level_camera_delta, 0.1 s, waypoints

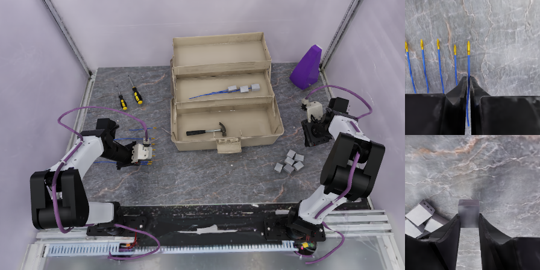R 398 893 482, -10 91 40, 96 -2 28, 24. L -261 883 394, 58 81 10, 2 11 -99, 2. Camera 943, -2 86 50, 100 2 0

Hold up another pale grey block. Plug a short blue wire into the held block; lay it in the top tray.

R501486502502500498476 L500500500500500500498
